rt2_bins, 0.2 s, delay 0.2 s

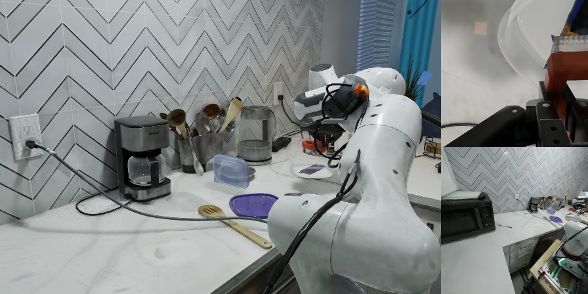R 847 192 118, 46 -2 -89, 7 100 1, 8. Camera -535 -57 483, 86 44 -26, 45 -89 0

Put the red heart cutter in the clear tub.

0 128 128 128 128 129 129 255
